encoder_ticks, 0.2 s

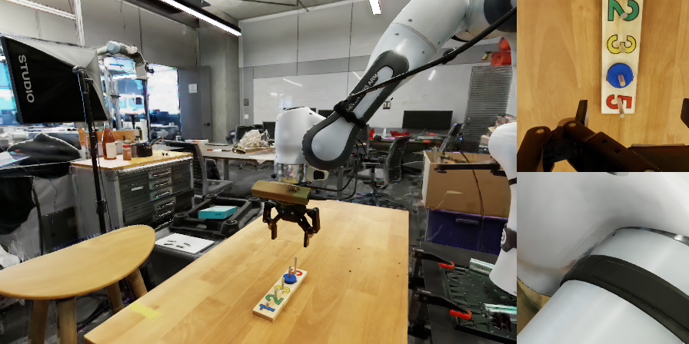R joints 40 20 -20 -125 11 144 103, 525 197 124, 0 0 -100, 100 0 0, 84. Camera 264 823 453, 48 -85 -20, -87 -49 0
2506,2272,1825,626,2172,3683,3217,84

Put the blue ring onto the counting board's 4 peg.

done
